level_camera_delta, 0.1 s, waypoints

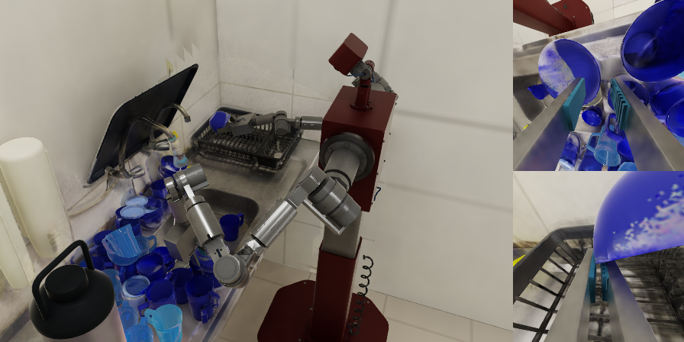R -166 982 1770, -92 35 19, 23 10 97, 5. L -168 938 921, 15 98 16, -49 21 -85, 30. Camera 1207, 0 56 83, 100 0 0

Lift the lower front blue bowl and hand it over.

R490520490499500501495 L500520500500500501501
